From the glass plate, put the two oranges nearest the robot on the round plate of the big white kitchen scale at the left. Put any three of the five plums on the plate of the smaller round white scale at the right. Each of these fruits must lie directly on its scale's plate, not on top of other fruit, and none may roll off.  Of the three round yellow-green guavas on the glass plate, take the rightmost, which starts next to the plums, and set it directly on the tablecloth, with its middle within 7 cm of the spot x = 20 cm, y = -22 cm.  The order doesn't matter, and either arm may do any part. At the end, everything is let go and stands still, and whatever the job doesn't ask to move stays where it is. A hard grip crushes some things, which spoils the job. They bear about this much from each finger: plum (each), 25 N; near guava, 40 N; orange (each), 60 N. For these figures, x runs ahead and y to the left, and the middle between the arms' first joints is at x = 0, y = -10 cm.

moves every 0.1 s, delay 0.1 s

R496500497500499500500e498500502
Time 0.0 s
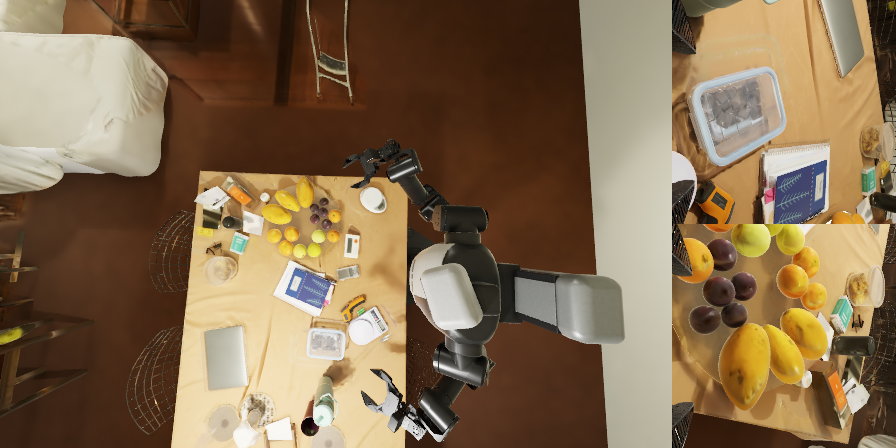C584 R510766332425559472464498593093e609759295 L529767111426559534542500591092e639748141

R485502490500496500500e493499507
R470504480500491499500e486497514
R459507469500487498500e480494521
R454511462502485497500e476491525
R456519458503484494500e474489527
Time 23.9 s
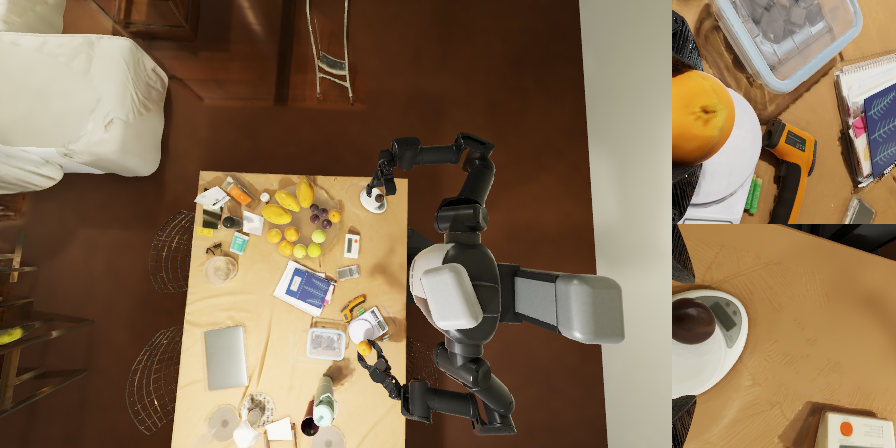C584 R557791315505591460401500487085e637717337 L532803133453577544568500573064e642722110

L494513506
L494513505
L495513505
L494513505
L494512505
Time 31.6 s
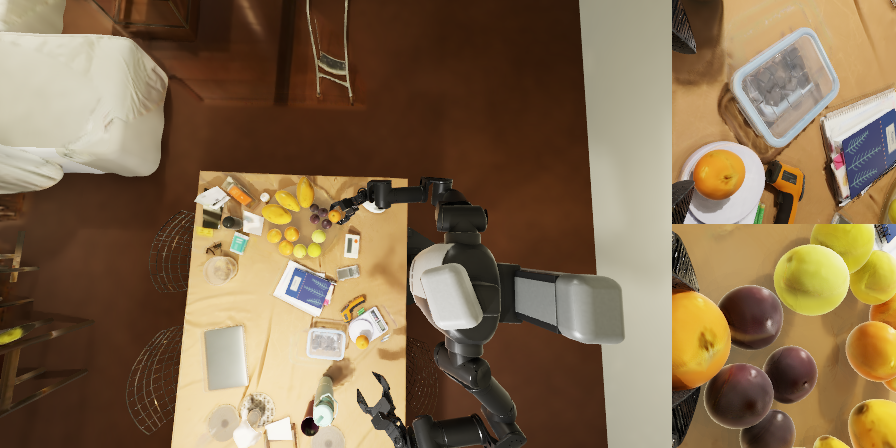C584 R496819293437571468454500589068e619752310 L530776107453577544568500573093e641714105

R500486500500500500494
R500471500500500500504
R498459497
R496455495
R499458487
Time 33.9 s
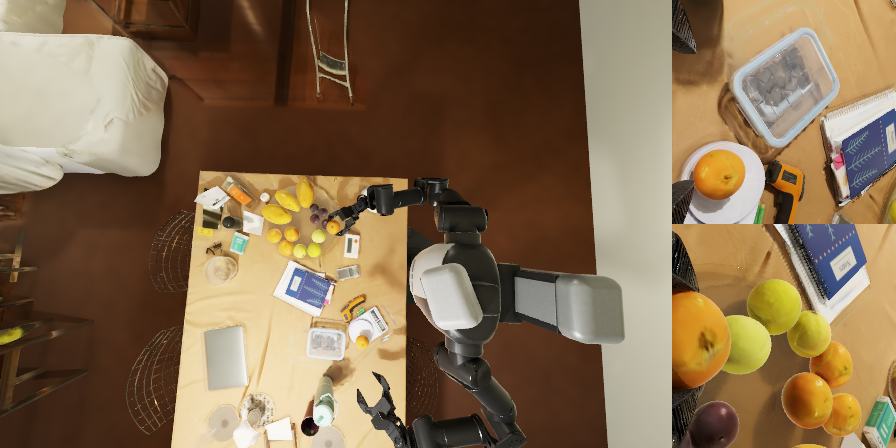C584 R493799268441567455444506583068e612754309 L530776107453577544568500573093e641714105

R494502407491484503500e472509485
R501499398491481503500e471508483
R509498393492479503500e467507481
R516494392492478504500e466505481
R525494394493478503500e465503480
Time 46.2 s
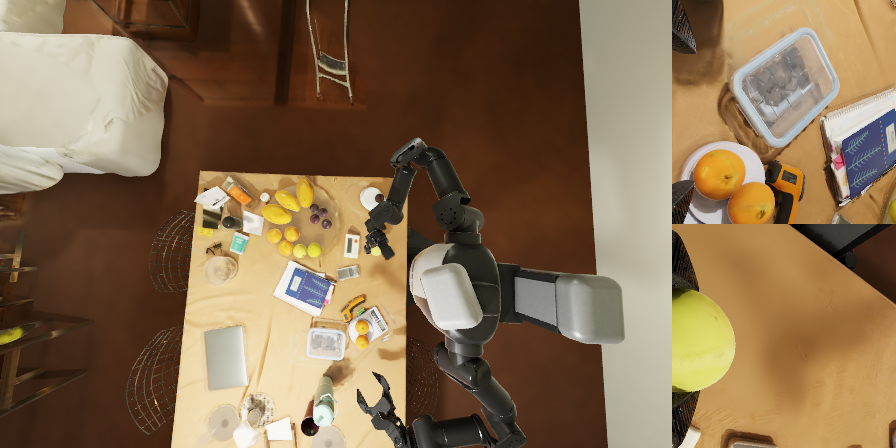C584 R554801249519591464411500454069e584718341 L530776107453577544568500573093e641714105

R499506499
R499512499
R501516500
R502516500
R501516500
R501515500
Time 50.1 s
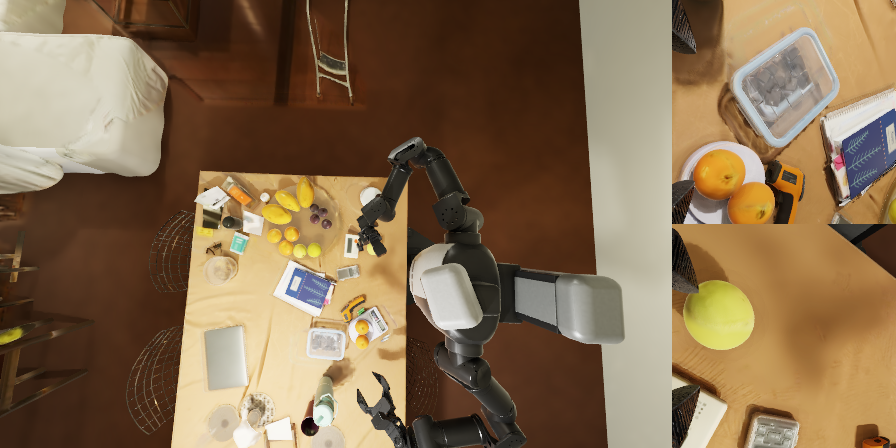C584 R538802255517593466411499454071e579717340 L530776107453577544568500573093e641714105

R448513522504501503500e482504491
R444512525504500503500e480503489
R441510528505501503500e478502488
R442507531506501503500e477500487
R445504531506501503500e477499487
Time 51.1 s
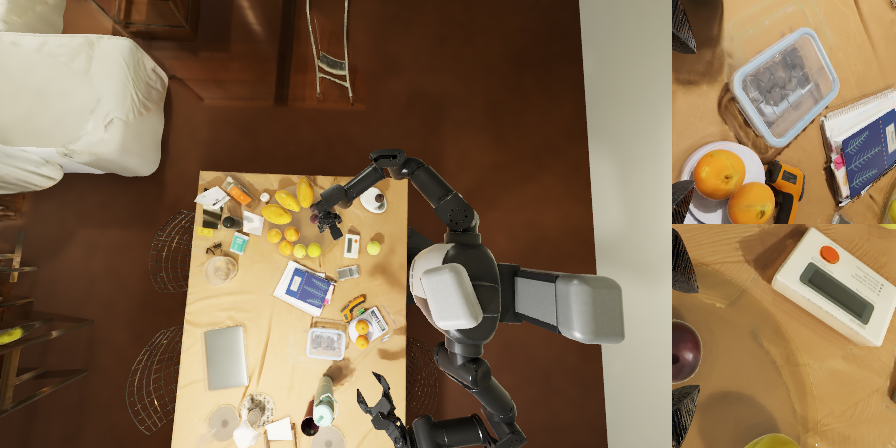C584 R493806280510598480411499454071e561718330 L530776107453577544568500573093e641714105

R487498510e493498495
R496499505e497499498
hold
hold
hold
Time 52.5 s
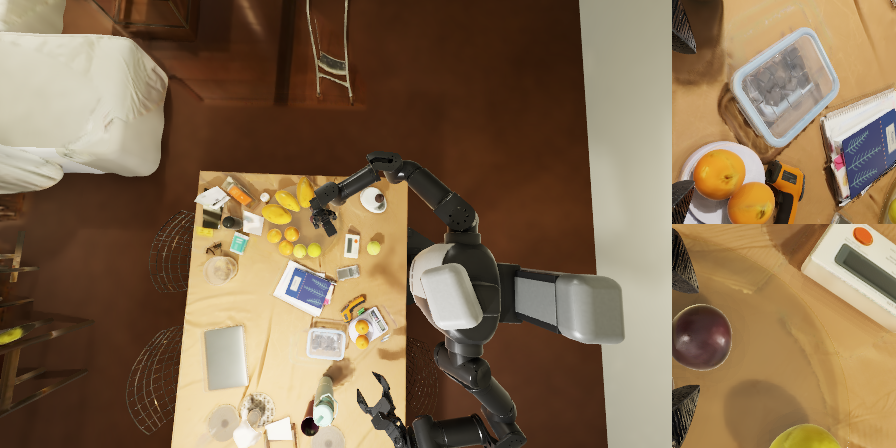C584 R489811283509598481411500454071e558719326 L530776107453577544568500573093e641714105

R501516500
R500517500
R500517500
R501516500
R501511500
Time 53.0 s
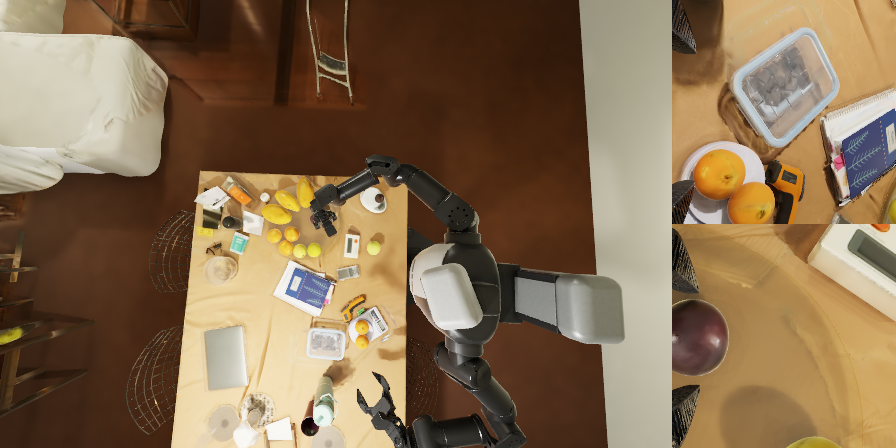C584 R489819283510598481411500454071e557721323 L530776107453577544568500573093e641714105

R501506501501500500495
R500502500501500500495
R500501499500500500490
R500501499500500500490
R500501499500500500490
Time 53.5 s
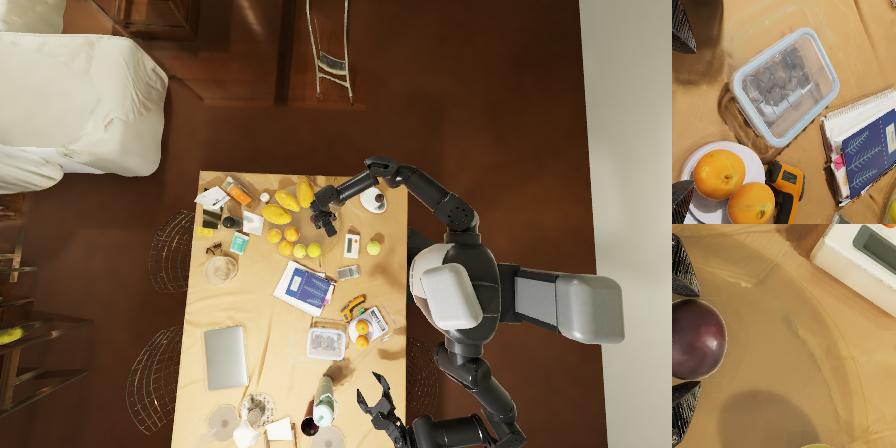C584 R489820283510598481411500454062e556722323 L530776107453577544568500573093e641714105

R500501499500500500490
R500501500500500500490
R500501500500500500490
R500501500500500500490
R500501500500500500490
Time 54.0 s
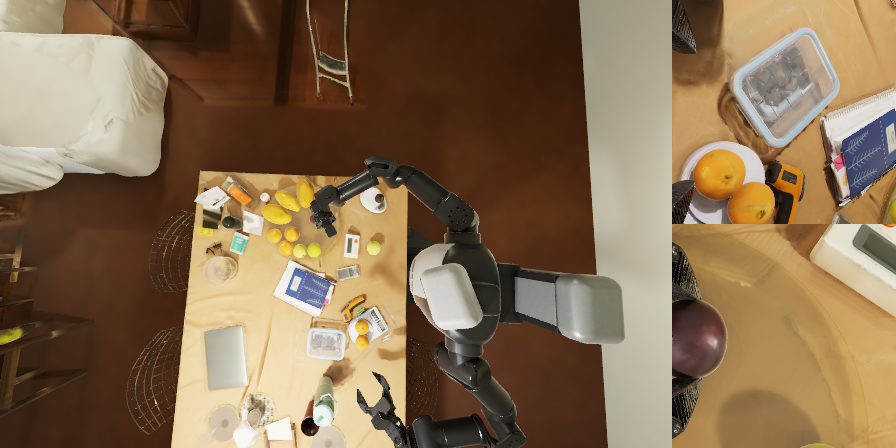C584 R489820283510598481411500454054e556722323 L530776107453577544568500573093e641714105

R500501500500500500495
R500500500500500500495
R500485500500500500495
R500471500500500500505
R498460500
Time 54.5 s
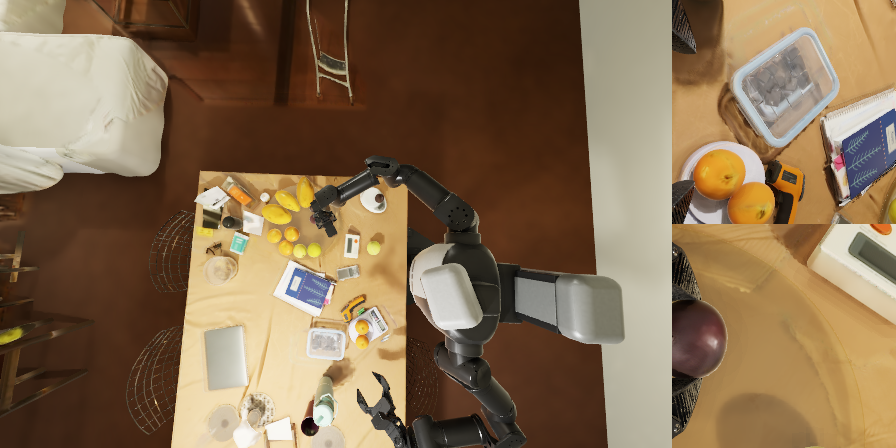C584 R490815283511598482411501454054e558720325 L530776107453577544568500573093e641714105

R499459501
R506461506
R511464509
R507479507
R500492501
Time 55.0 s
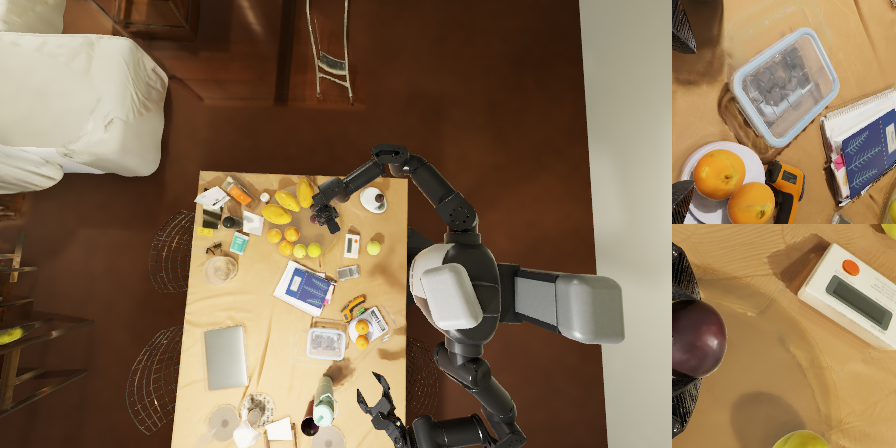C584 R493799286510598482411500454054e562714332 L530776107453577544568500573093e641714105

R500498499
R500498499
R499498499
R499498500
R499498500
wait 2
R501500500e502500501
R505501499499497500500e505503502
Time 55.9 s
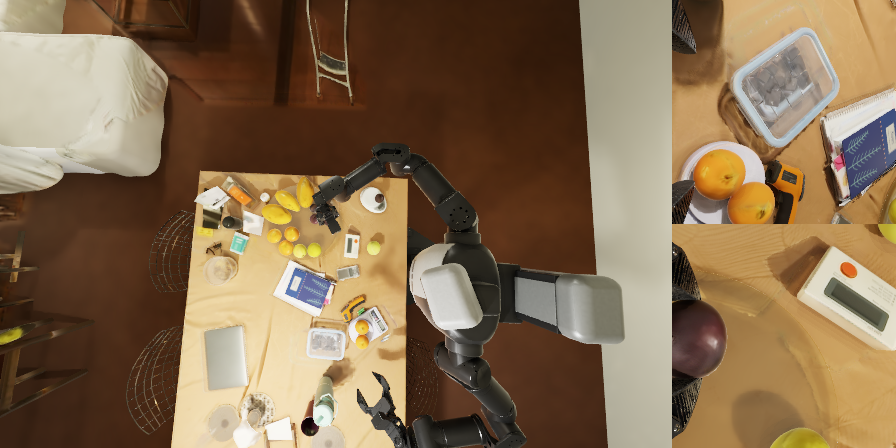C584 R493798286510598481411500454054e563714333 L530776107453577544568500573093e641714105

R511503499497494500500e509507503
R516505500496493500500e514510505
R521506502495492500500e518511506
R526507504494490501500e522513507
R530507510495489501500e525513508
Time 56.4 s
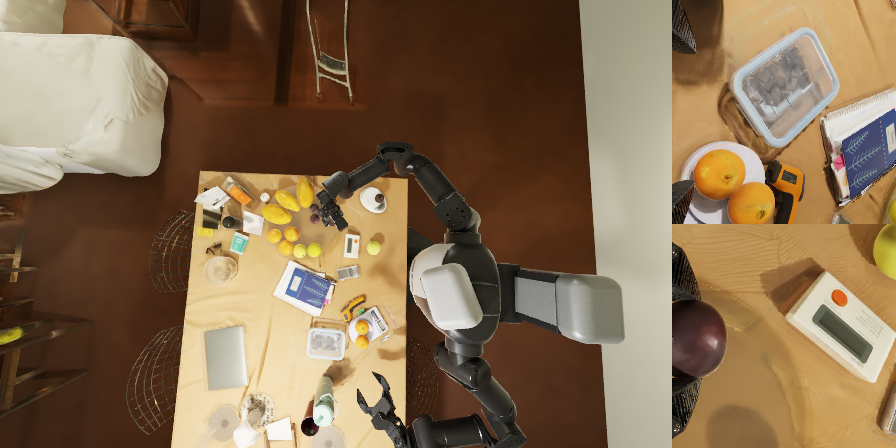C584 R503800286512596475421494440054e571718336 L530776107453577544568500573093e641714105

R533507515496488501500e527511508
R535506520497487502500e529510508
R539506527498486502500e531507509
R541506532500486502500e531504509
R542505536502486502500e531501509
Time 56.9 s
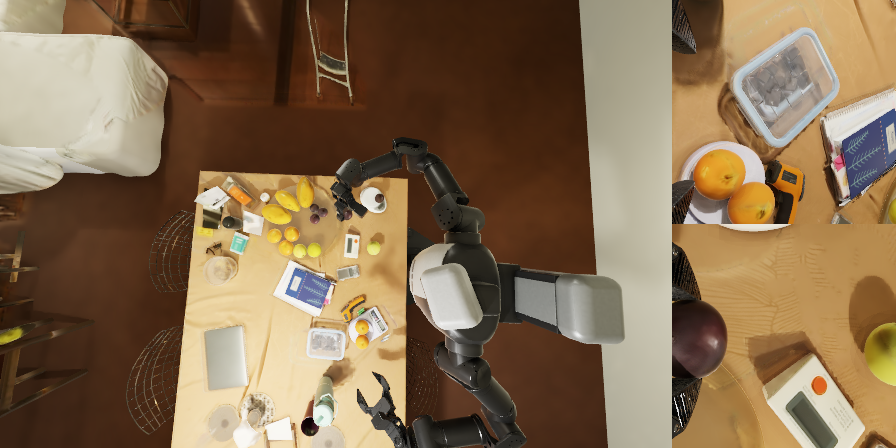C584 R520802297515596474438489423054e584722340 L530776107453577544568500573093e641714105

R543503538503485501500e530499508
R542502540504485501500e528496508
R540500540504485501500e526494508
R538499540505486500500e523492507
R534498537506488500500e520491506
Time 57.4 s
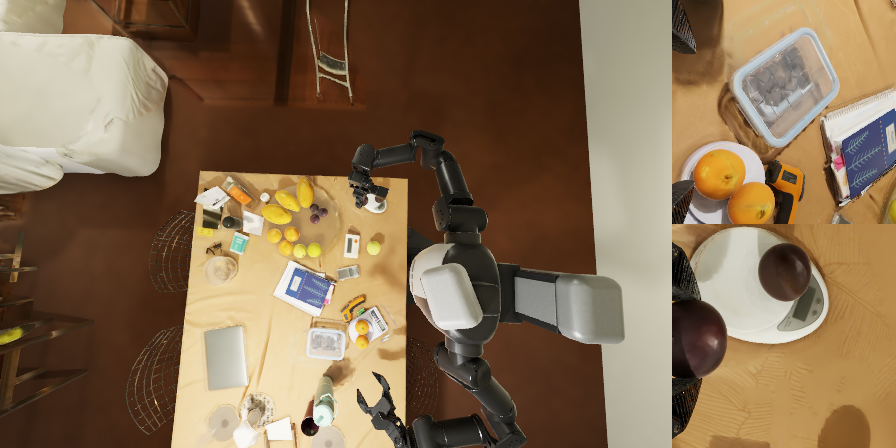C584 R541802316518597486463493407054e597720343 L530776107453577544568500573093e641714105

R529497532505489500500e517492505
R524496526504490500500e513493504
R517497520504493499500e509494503
R510498512502496499500e504496502
R505500504e502499501
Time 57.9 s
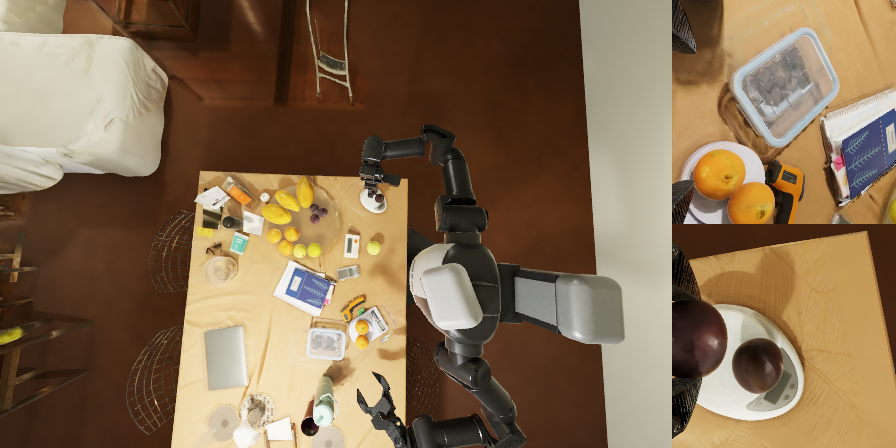C584 R552800328520598495478500403054e603717345 L530776107453577544568500573093e641714105

R502501501
hold
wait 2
R501507500
R501513500
R501515499
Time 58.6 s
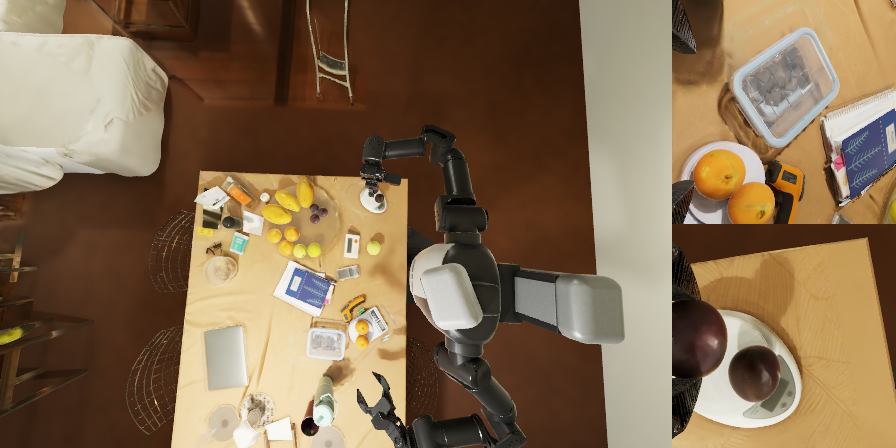C584 R552802329520598495478500402054e603718345 L530776107453577544568500573093e641714105

R500514499e496498501
R500514499e496496502
R500513503
R501515500
R500513499
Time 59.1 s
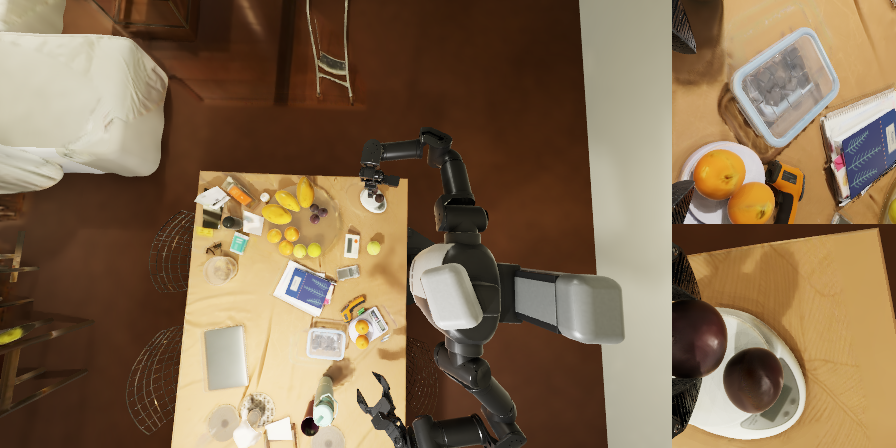C584 R552810329520598495478500402054e602720344 L530776107453577544568500573093e641714105

R500508499
R499505499e497494503
R500503500500500500515e498492504
R500501500501499500515
R501501500501500500512
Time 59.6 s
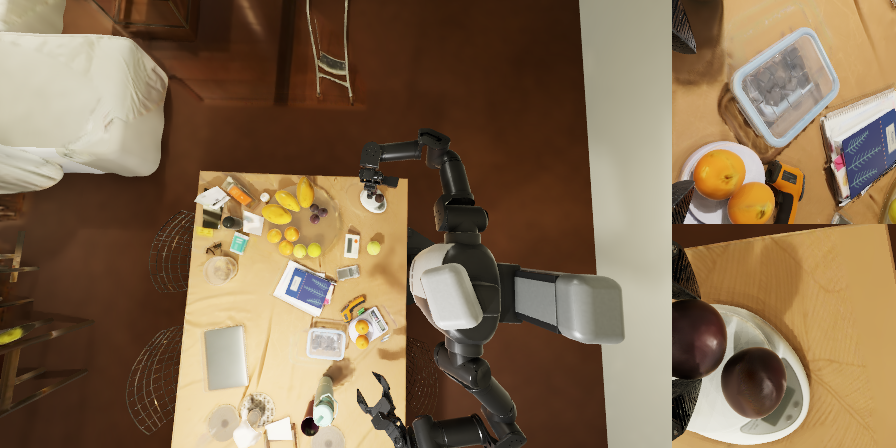C584 R552812329520598495478500402064e601720343 L530776107453577544568500573093e641714105

R501501500500500500505
hold
hold
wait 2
R499477500
R500455500
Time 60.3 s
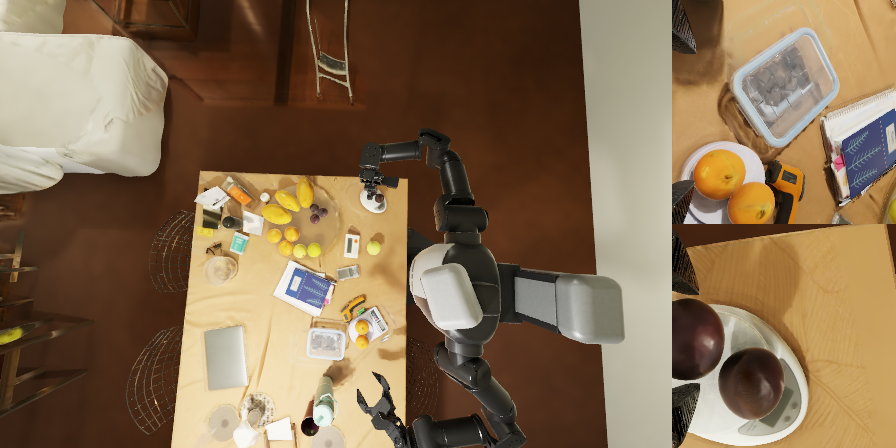C584 R552809328520598494477499403069e601717344 L530776107453577544568500573093e641714105

R492450501
R487456497
R477461494501499500496
R469464493
R479480494
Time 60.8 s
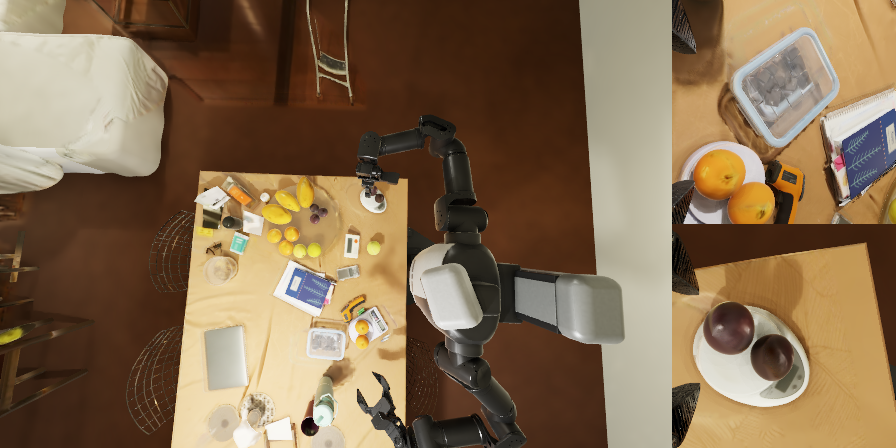C584 R543786326521598496478501402067e598705349 L530776107453577544568500573093e641714105

R492494497e494496500
Re498495501
hold
hold
hold
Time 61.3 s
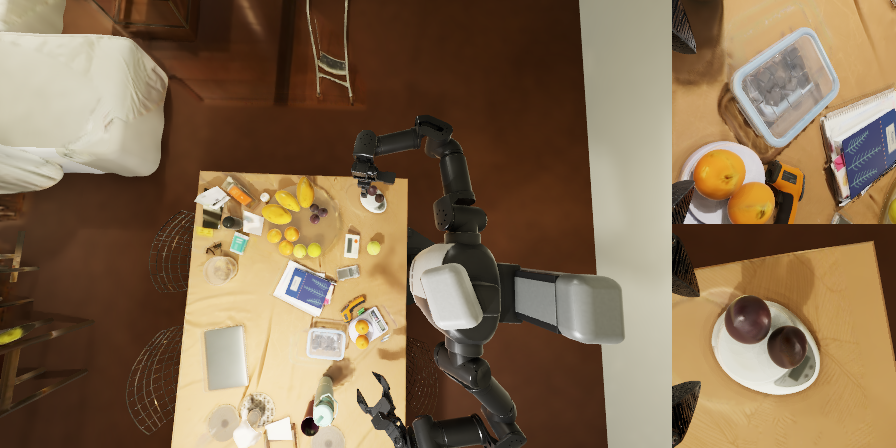C584 R541785326520598495478500403066e594707348 L530776107453577544568500573093e641714105

R498503499500502500500e498503499
R490509496499507500500e495508497
R479517491498513500500e489516494
R467523487498518500500e483522490
R457527482498521500500e476525486
R447529478499523501500e470525482
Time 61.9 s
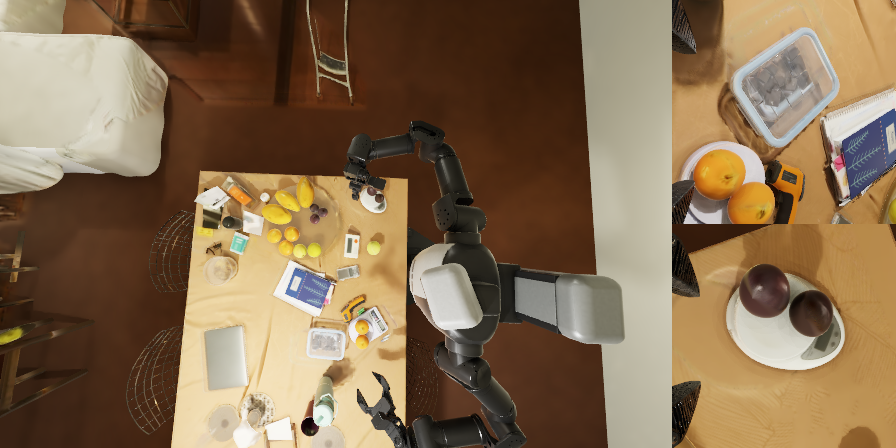C584 R525796320517598488449498414066e585714343 L530776107453577544568500573093e641714105

R440529475500524501500e464523478
R435526474502523501500e458519474
R432520476504520502500e455512471
R432513478506518504500e455506470
R434506484508517505500e458500471
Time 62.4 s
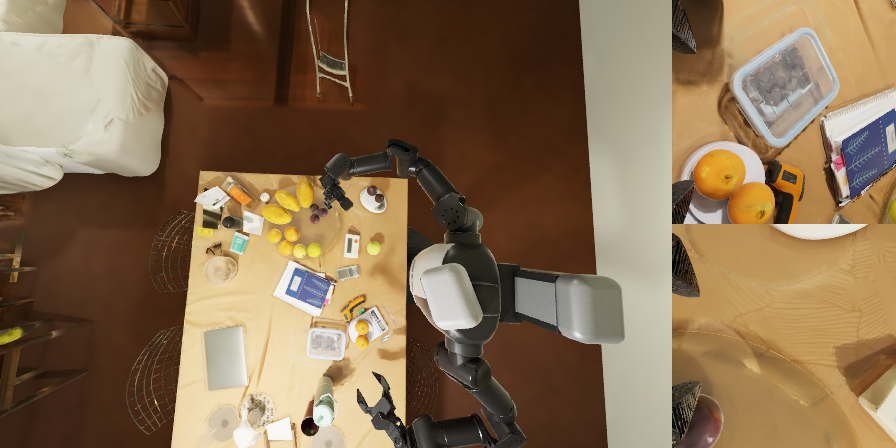C584 R495807310509599488421500439066e568722332 L530776107453577544568500573093e641714105

R440499487508514505500e461495472
R448494492508511506500e468492475
R460492496507507505500e476492481
R477494499504504503500e486494488
R490497501502502502500e495497496
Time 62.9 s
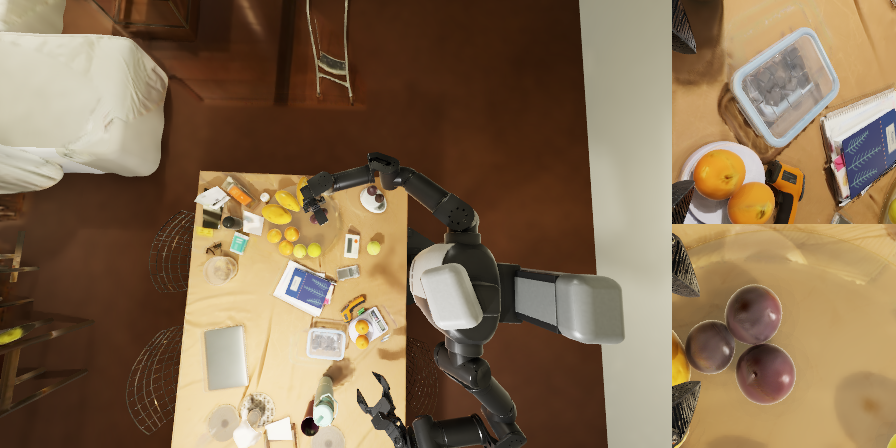C584 R472806306500600499411500454066e554720321 L530776107453577544568500573093e641714105

R498500502
hold
hold
hold
R499506502
R499512502
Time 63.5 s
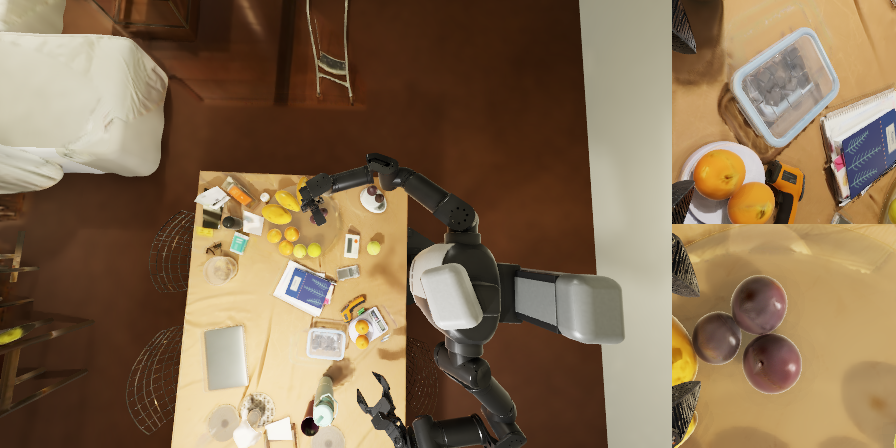C584 R471807306499600500411499454066e552720320 L530776107453577544568500573093e641714105

R500512501
R500512500
R500514500
R501516500
R502516500
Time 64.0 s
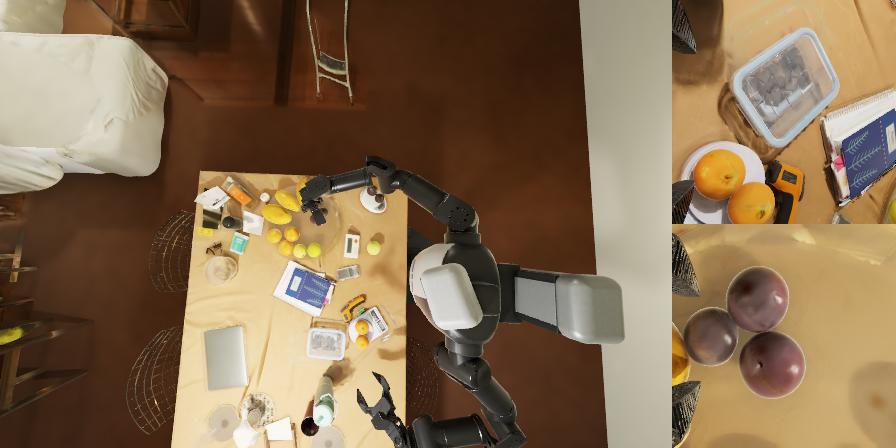C584 R471813307499600500411499454066e551721317 L530776107453577544568500573093e641714105

R502516500
R501516500
R501515500
R501512500
R500506500500500499495
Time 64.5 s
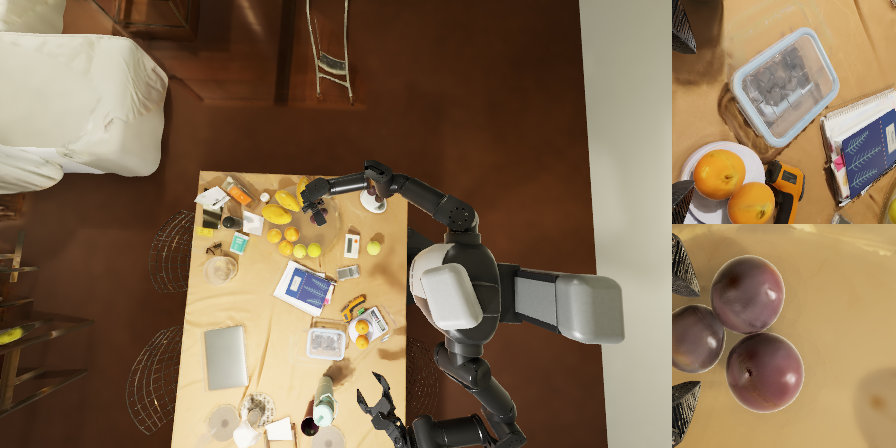C584 R472821307500600500411500454065e549723313 L530776107453577544568500573093e641714105

R500501500500500499495
R499499499500500500490
R500500499500500500490
R500500500500500500490
R501500501500500500490
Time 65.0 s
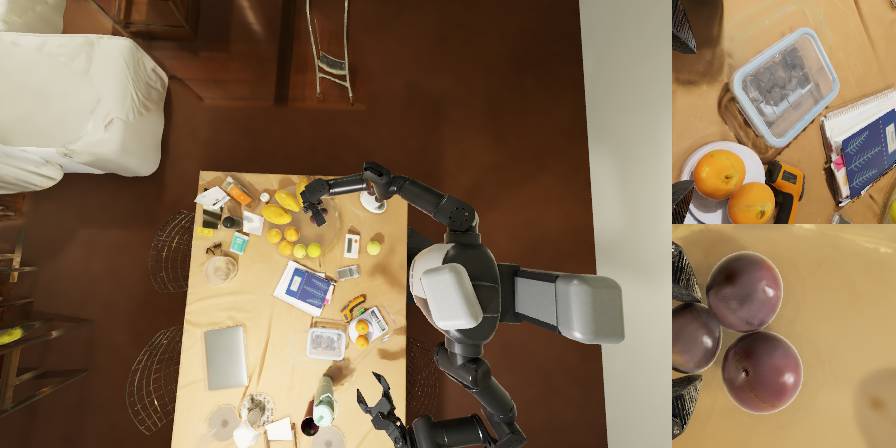C584 R471821306500600500411500454053e548723312 L530776107453577544568500573093e641714105

R500500500500500500490
R500500500500500500490
R500500500500500500490
R500500500500500500490
R500500500500500500495
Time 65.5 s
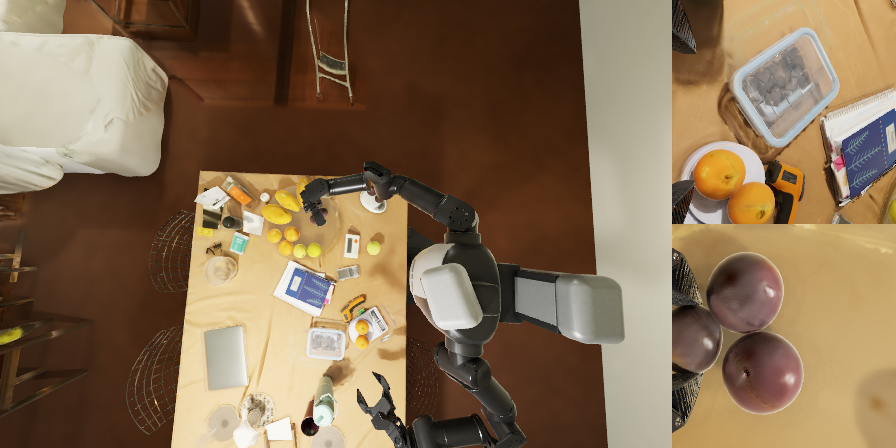C584 R471821307500600500411500454048e549723313 L530776107453577544568500573093e641714105

R500500500500500500495
R500485500500500500495
R500470500500500500505
R506455500
R514448500
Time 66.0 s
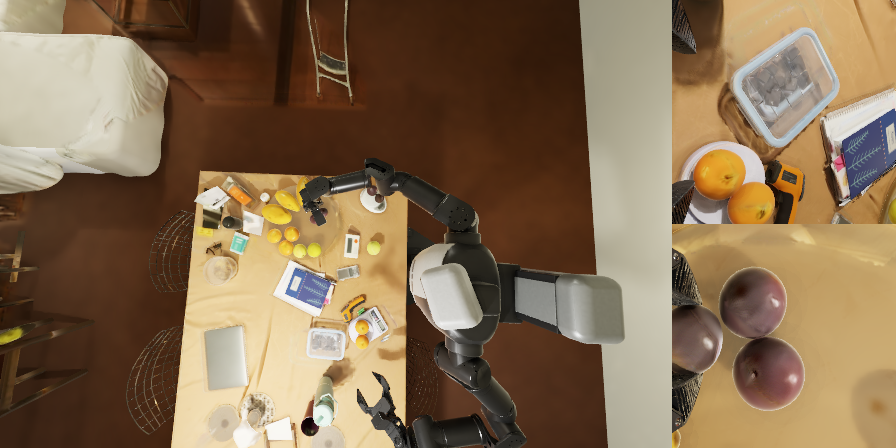C584 R473810307501600501411501455048e553721319 L530776107453577544568500573093e641714105

R524449501
R530453500
R536457502
R539458502
R523475501
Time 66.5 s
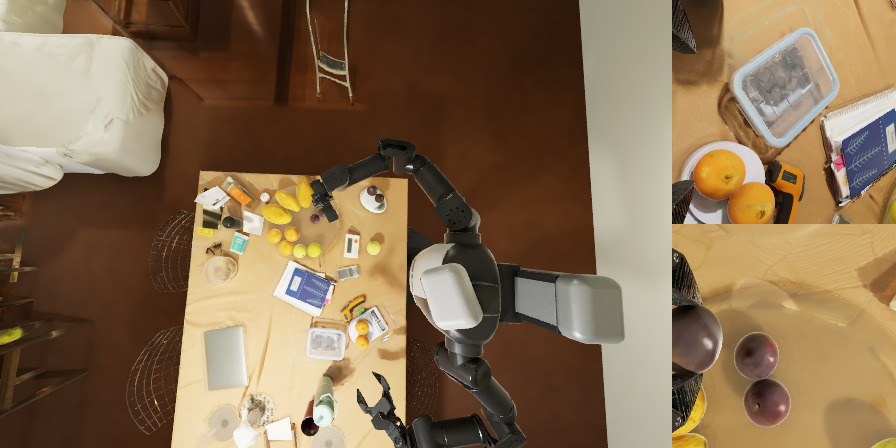C584 R490787309501600500411501455048e567715335 L530776107453577544568500573093e641714105

R506492499
hold
hold
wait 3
R501501499e501501500
R504504497499503500500e504504500
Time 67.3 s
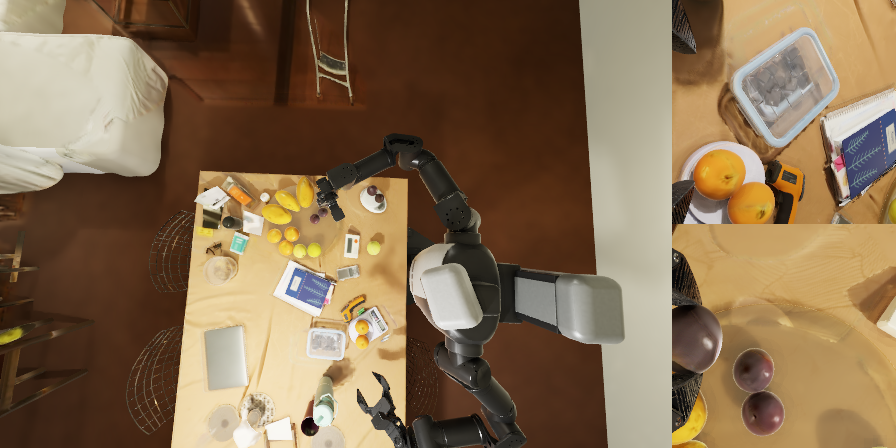C584 R492785308500600500411500455048e572714339 L530776107453577544568500573093e641714105

R508510495498506500500e508507501
R513515494498508499500e512511501
R519519494498510499500e516514501
R523521493497512499500e520515502
R528521494497514499500e524515502
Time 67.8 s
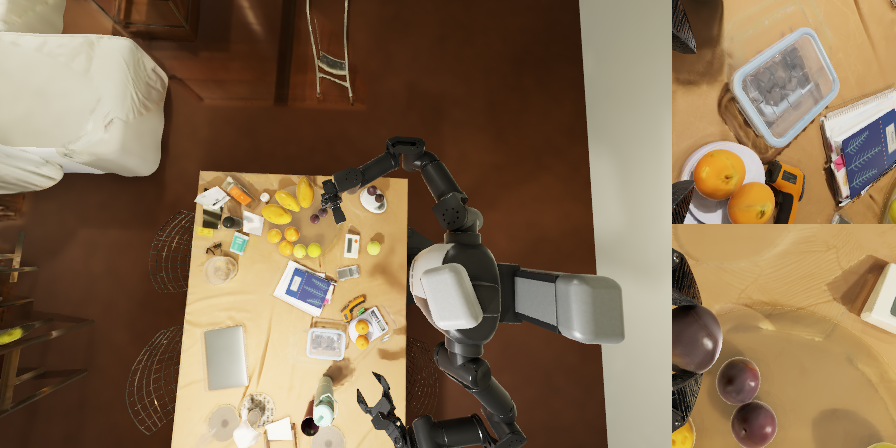C584 R500793305501600495404499473048e580719339 L530776107453577544568500573093e641714105

R531520497498516499500e527515502
R534520498498518499500e530513502
R537518501499519499500e532511503
R540514505500519498500e534508503
R541511508500519498500e534505503
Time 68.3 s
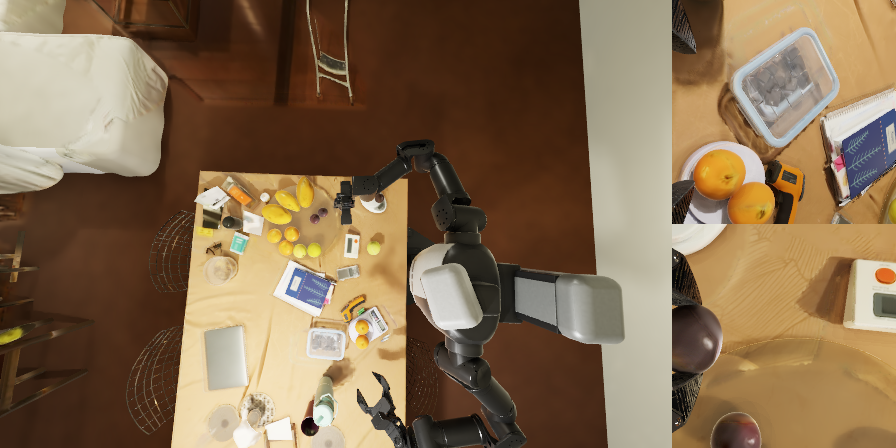C584 R516801305500600493400501505048e593724340 L530776107453577544568500573093e641714105

R540508511501520499500e535502503
R541505513502519499500e533499503
R540502513502518499500e531496503
R538499514503516499500e528494502
R534497513504514500500e525494502
